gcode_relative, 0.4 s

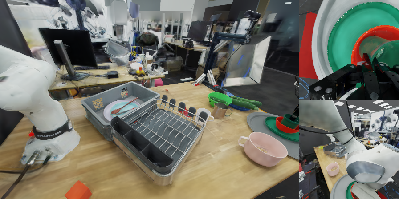R 443 -348 73, -9 19 -98, -32 92 21, 6. Camera 193 573 520, 80 -25 -55, -28 -96 2

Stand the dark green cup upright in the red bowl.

G91 G1 X-0.4 Y-0.7 Z0.3 A0.0 B0.0 C0.0 S20.5
